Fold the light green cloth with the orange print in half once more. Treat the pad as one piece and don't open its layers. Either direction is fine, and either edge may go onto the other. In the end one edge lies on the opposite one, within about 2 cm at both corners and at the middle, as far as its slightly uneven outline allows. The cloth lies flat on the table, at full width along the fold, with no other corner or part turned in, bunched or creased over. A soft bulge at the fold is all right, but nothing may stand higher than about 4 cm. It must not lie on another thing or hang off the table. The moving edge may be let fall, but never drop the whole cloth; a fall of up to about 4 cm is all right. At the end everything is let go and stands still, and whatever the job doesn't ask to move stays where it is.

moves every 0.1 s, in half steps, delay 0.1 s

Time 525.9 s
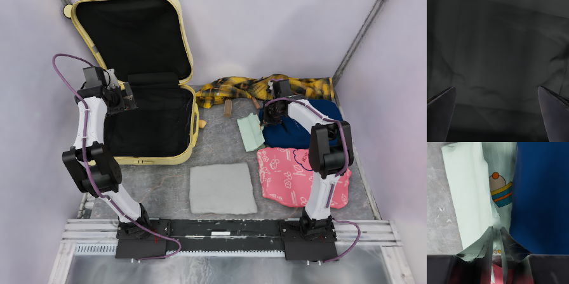C559 R544715400468584544595530510009 L402683398498578562597487519088

R487540496500494508492
R490532491498496506517
R493528488497496503517
R496526484495496503515
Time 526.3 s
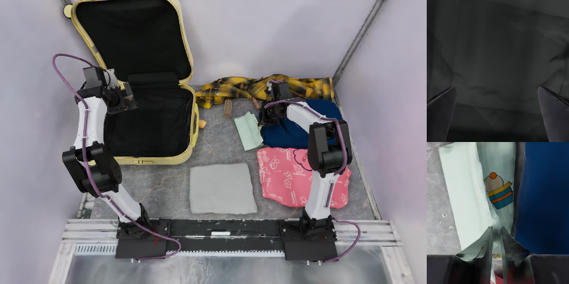C559 R542717401466582546594532512016 L402683398498578562597487519088

R499526483
R499526483494498500500
R499526483494498500500
R499524483
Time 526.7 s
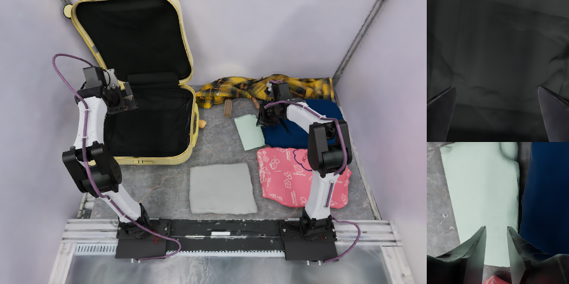C559 R542718401465582545594533513025 L402683398498578562597487519088

R498492487499498498500
R494456494506498495500
R490404499516498490500
R492358500526500485500
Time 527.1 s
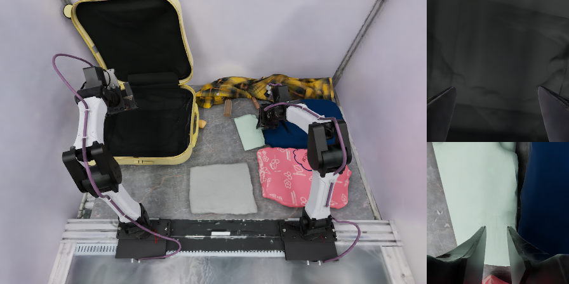C559 R542720399465583543594533512025 L402683398498578562597487519088

R491358503527500487521
R488326511536498484521
R490316512539500483515
R497360503528500484500
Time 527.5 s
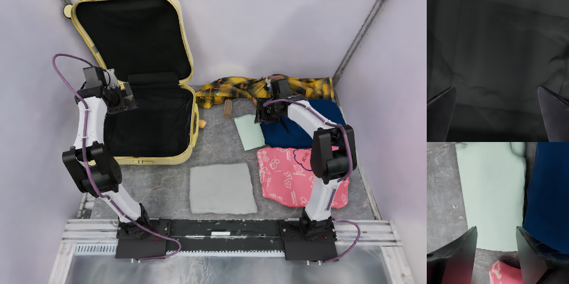C559 R541706399469581550595527516045 L402683398498578562597487519088

R499398498521502487500
R502436492511502491500
R506456494506504494500
R501456496507502496500
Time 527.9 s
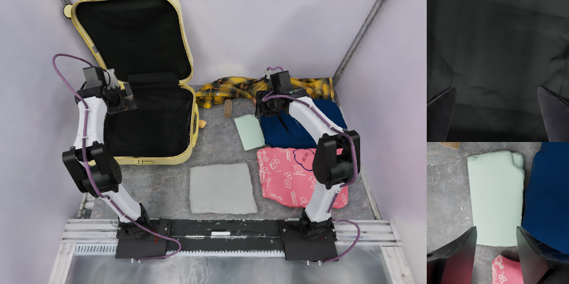C559 R541696399473579555596521518045 L402683398498578562597487519088

R498454499509502497500
R497454503511500499500
R495458503511500499500
R499470502508500500500
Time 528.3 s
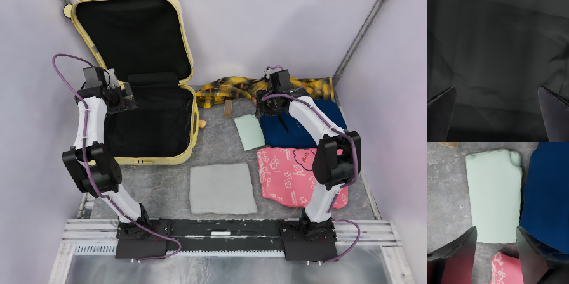C559 R541693399474578556597519518045 L402683398498578562597487519088

R499486502
R500502500
R500510500
R500510500
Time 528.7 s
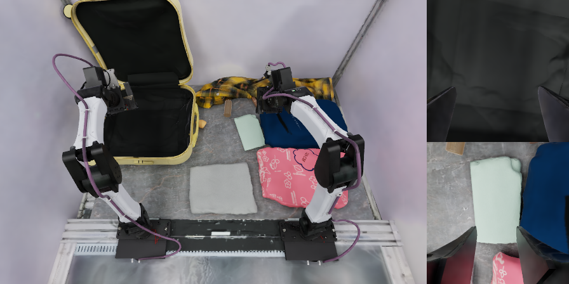C559 R541689399474576559597518519045 L402683398498578562597487519088

R500510500
R500510500
R500510500
R500510500
R500510500
R500510500
R500510500
R500510500
R500508500
R500508500
R500508500
R500508500
R500508500
R500508500
R500506500
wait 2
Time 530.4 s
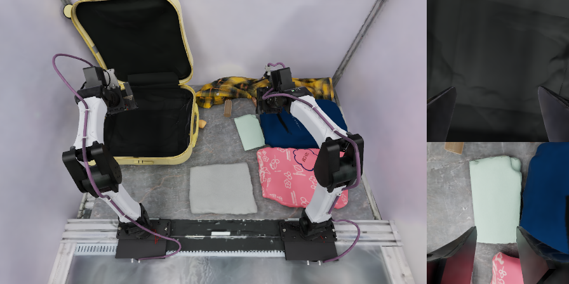C559 R541690399474577559597518519045 L402683398498578562597487519088

done
